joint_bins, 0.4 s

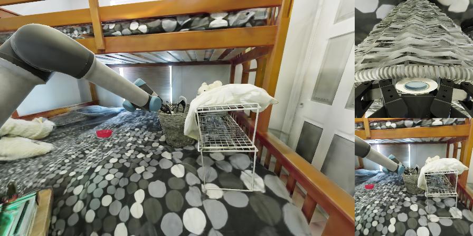R joints -160 -49 80 -160 -111 204, 334 -768 229, -13 -67 -73, 98 -19 0, 60. Camera -396 -289 475, 76 -57 -30, -60 -80 -1

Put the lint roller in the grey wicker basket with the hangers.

128 128 128 128 128 128 60
